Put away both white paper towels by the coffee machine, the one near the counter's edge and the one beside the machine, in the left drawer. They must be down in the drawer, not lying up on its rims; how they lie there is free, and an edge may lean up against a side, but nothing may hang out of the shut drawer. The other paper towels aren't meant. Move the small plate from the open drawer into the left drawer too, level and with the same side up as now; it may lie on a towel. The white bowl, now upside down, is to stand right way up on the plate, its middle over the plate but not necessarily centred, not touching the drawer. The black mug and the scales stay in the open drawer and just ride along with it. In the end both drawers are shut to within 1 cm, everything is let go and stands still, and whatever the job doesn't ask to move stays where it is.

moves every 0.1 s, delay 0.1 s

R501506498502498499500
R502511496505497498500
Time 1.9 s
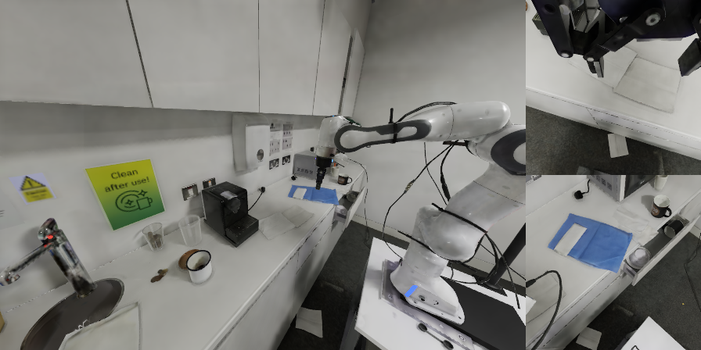C520 R577586423496600504458502409088e681519354

R504527490512492496490
R507541485519489494490
R511557478526484492481
R516566472530482492490
R518569471533481492481
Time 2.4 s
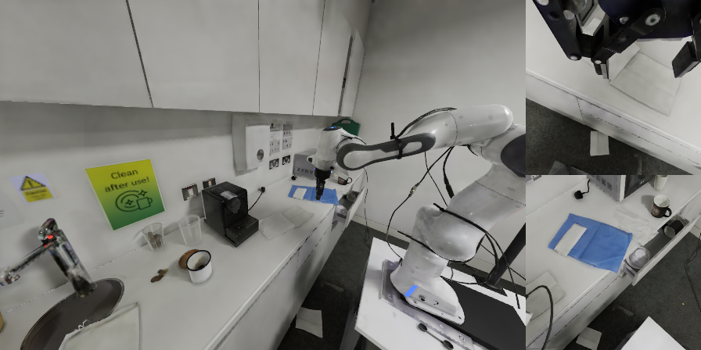C520 R577599418502598521472520406072e682519351

R519570472533480492490
R517569475533480492484
R513568478533480492492
R506571482534479492493
R498575484534478492500
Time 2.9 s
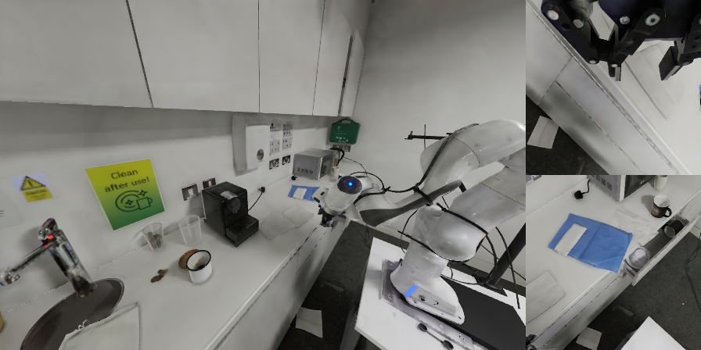C520 R580624408504583556498556417050e683521344

R488579484532478491500
R480583483529479491500
R474579488522483492500
R467576492517486495500e366549616
R467569500510492497500e387555597
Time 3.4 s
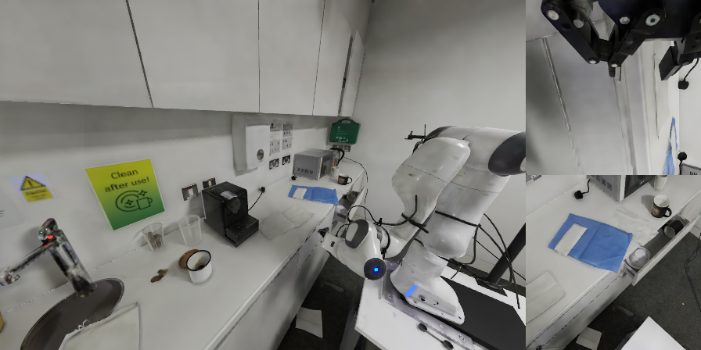C520 R580649403490545589530587460050e654522357

R474564505504497497500
R483548508
R486529509502500500500
R489512506
R492502503
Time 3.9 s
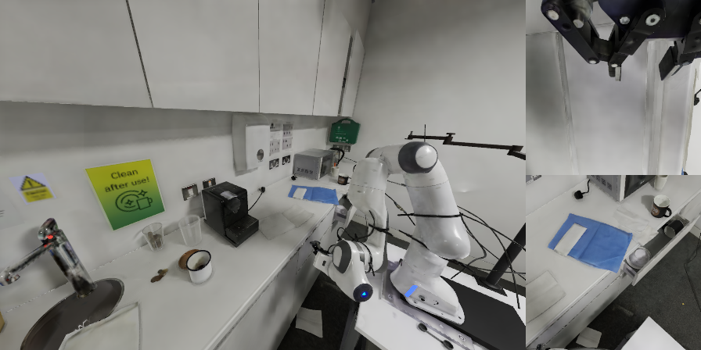C520 R574667404487540591536587466050e627536380

R494497502
R495495502
R496496503
R496496503
R497497503
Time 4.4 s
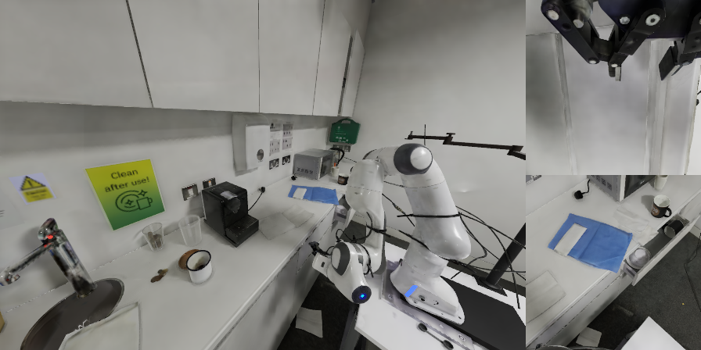C520 R573669405486539591536588467050e625537381

R498498502
R499499501
hold
hold
hold
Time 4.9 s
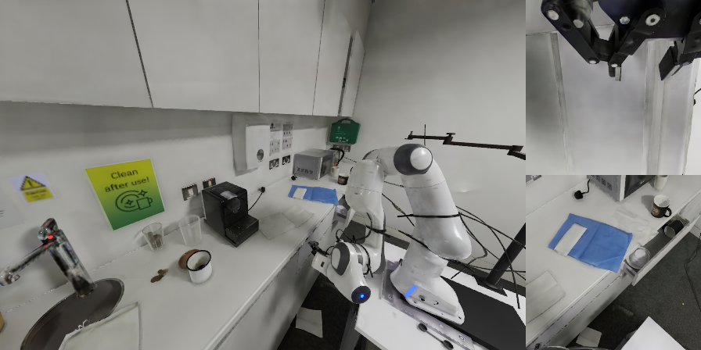C520 R572668405485538591534588469050e625538381

R495505505
R490510510
R487514513
R487517512
R487518511
R487518510
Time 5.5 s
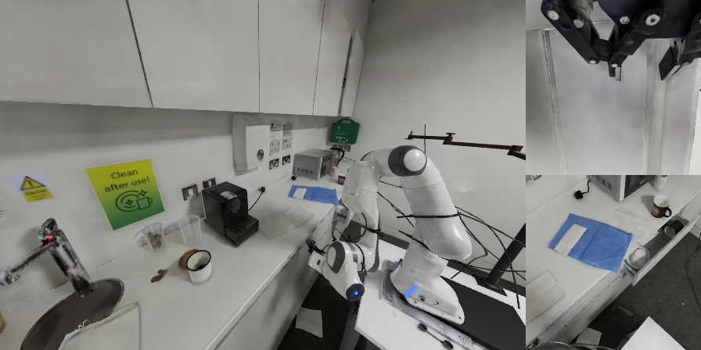C520 R568670409485537592534589470050e623540383

R490516506
R495515502
R500515498
R502514496
R506511492498500497500
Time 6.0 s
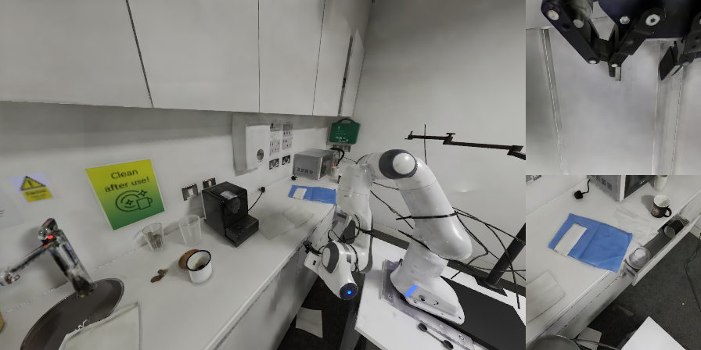C520 R566674411485537592534589469050e620543386

R510510489497501496500
R516510484494501494500
R521510479492501491500
R528510472488501488500
R534510467485500485500
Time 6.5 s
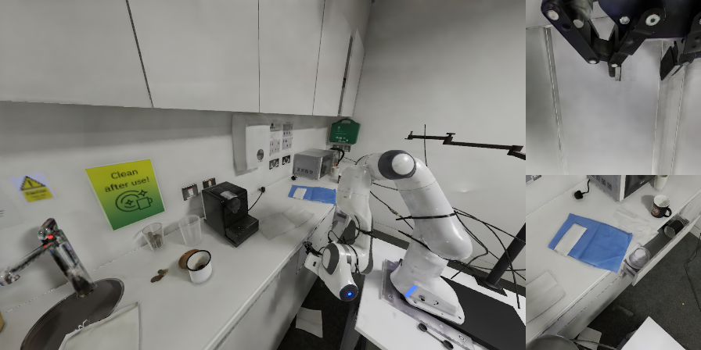C520 R566674411486537592535589469050e620544385

R537510464482500483500
R538510463481499482500
R540510462480499482500
R541511461479499481500
R541511462480500482500
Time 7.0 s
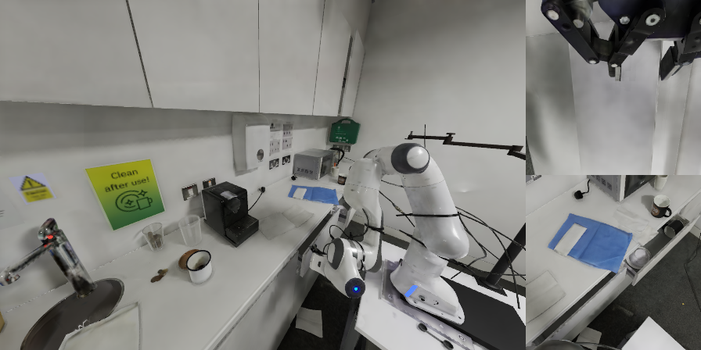C520 R575674403494551586548577458050e627537383

R540511462481500483500e525479485
R540512462481500484500e524481484
R541512461482500485500
R542512460482500485500
R543513459482500486500
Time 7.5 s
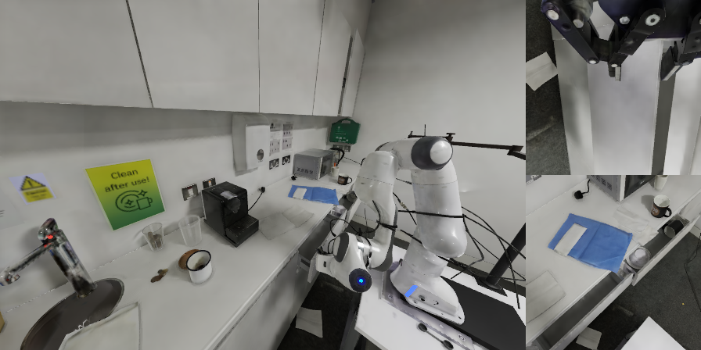C520 R584673395503562578558562448050e634531378

R542513461483500487500
R541514462483499488500
R540515463483500488500
R540515463484500488500
R541516462484500489500
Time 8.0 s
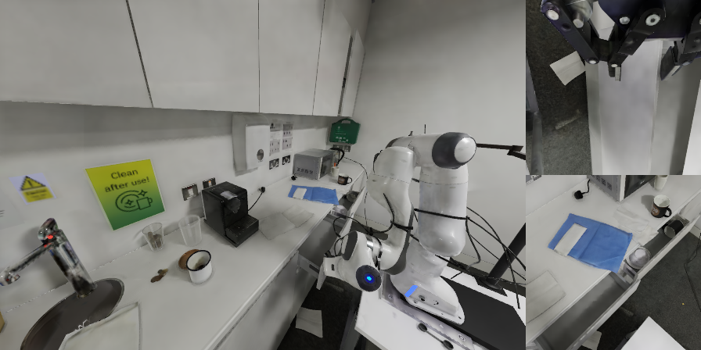C520 R594672385512569571566548442050e641526372

R542516461484500489500
R543517461483501489500
R543517460483501489500
R535518468485501491500
R528518475487501493500
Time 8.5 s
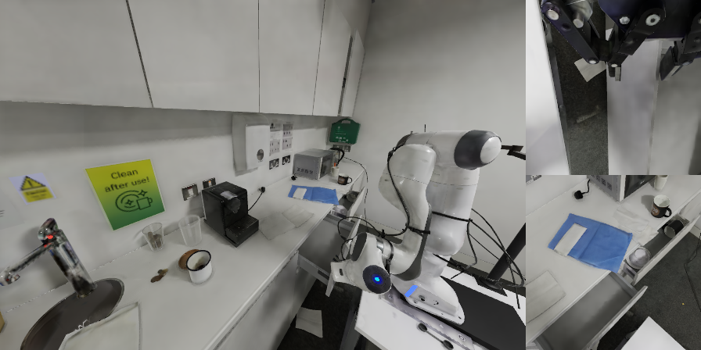C520 R603672377519573565570536439050e647523365

R521511482488501495500e513495484
R516502486490501496500e526493464
R515488487491501497500
R515475488494499499500
R512463491497498501500e595503404
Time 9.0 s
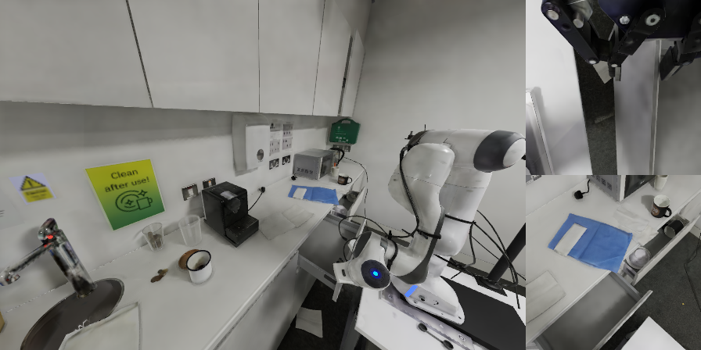C520 R608672371527578556570525433050e653522357

R506455497501495504500e600509418
R499454505503495505500
R497456509503495505500
R499466509502497502500
R501476507
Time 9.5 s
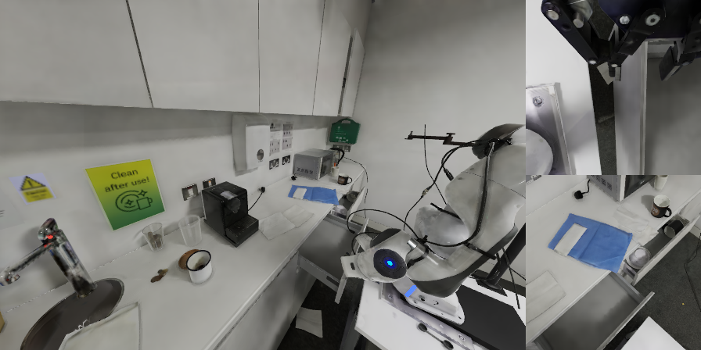C520 R610660368525579556570525433050e677522336

R503487505
R504494503
R505497502
R505498501
R505498501
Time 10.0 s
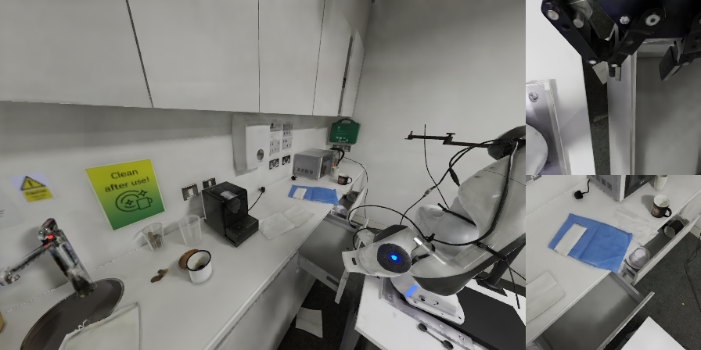C520 R609655369522579558571528435050e685524333

R503498501
R502498501
R501498501
hold
hold
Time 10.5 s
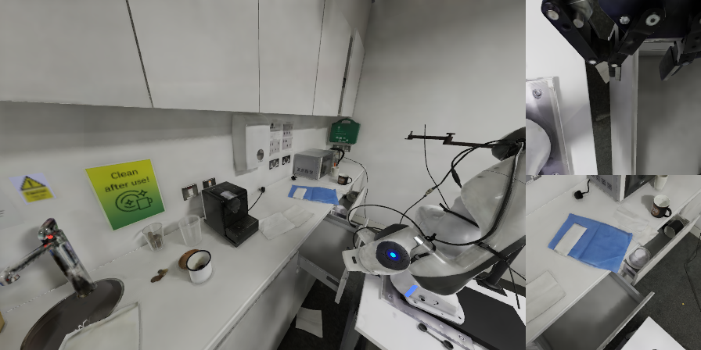C520 R611654370524579557571526435050e687524332

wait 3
R496496501499501501500
R493492504497501502500
R481478510494502503500
R471465515491503505500
R455452523487504507491
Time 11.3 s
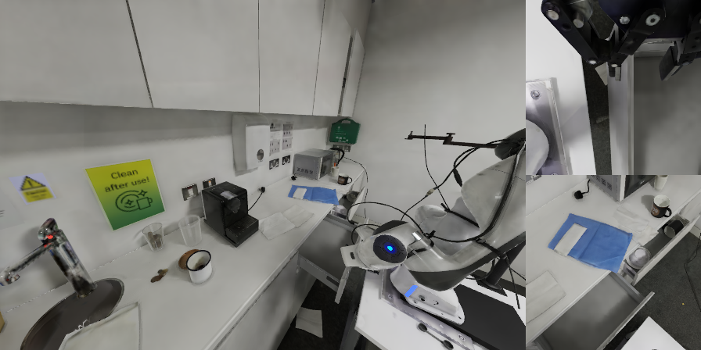C520 R608651371523581554570525433050e688525332

R445444528484505509491
R437450533483505509492
R433460537483506508500
R430475538483506506500
R426487538482506505500
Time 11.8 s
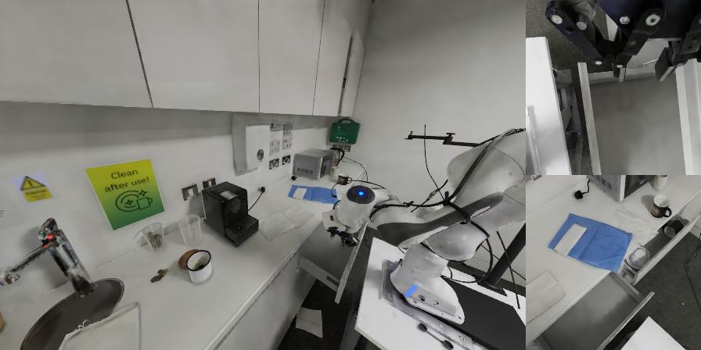C520 R589632382514592538564521426041e687524336

R419497539481506505500
R413503542480506506500
R409506544480506507500
R408508545480506507500
R411511546482505506500
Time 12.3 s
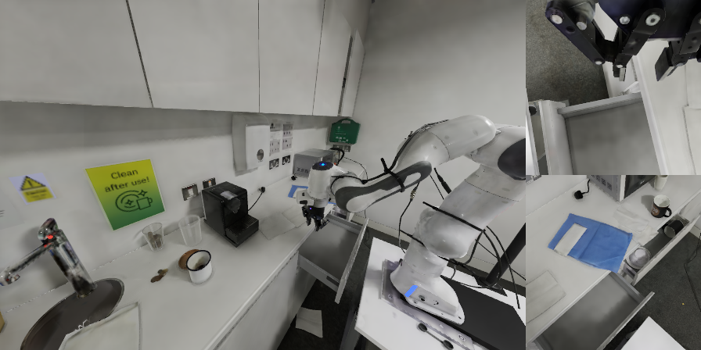C520 R563625396507598518559511420041e667519352

R414515546483505506500
R427521544487504504500
R439526541490504502500
R456526534493503500500
R470523528496502499500
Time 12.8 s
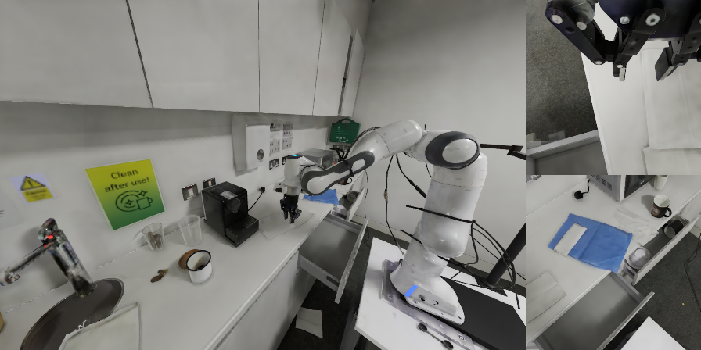C520 R539627408499600503555503417041e649523372

R483518521
R491514516
R497511513
R499511512501501497500
R500511512501501497500
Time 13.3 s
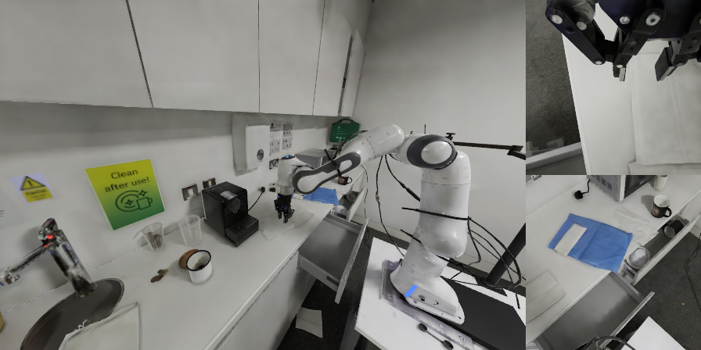C520 R531630412498600499554500416041e642527380

R500512511501501497500
R500512510
R499509507
R499505505
R500501502
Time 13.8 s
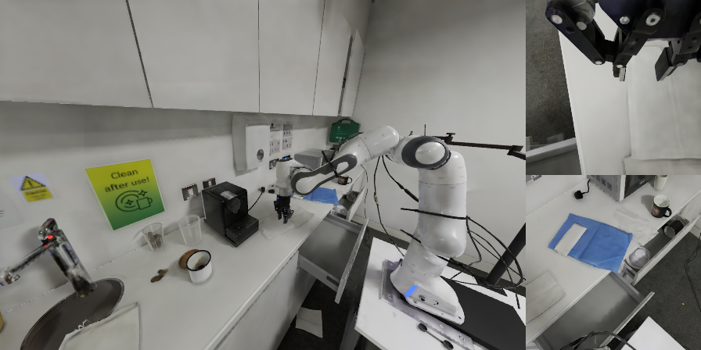C520 R531633415501600500555499416041e640528382

R500498500
R501497499
R502498498
R502498498
R502499498
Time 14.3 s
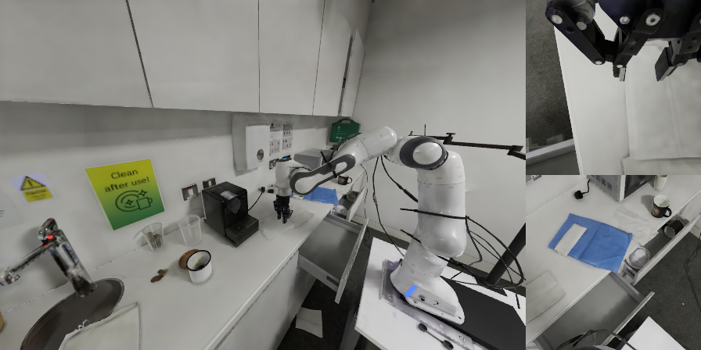C520 R531633416501600500554499416041e640529382

R502499498
R502499498
R502499498
R502499498
R502499499
R502500499
R502500499
R502501499
R501506500
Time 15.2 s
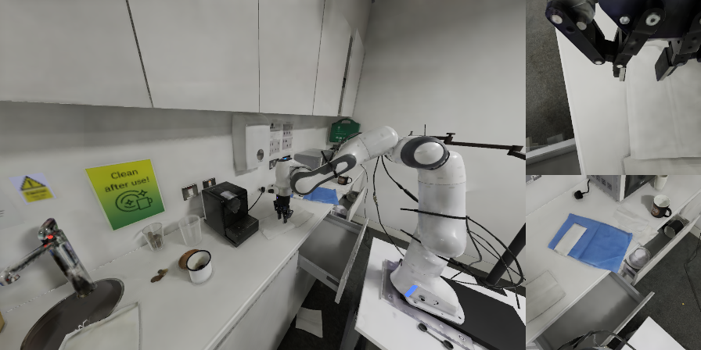C520 R531632415501600500554500416041e640529382

R500510500
R500524501
R498536502500501502500
R496545503
R494550504
